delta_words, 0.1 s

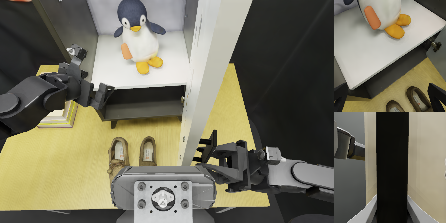R 74 395 130, -93 -34 12, 13 0 99, 30. L -197 438 366, 39 60 70, 86 4 -51, 98. Camera 886, 1 85 52, 100 -1 0

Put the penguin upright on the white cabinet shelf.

R down 2 away 1 tipaway 0 close 30 L left 31 down 24 near 20 tipnear 1 ccw 1 open 2
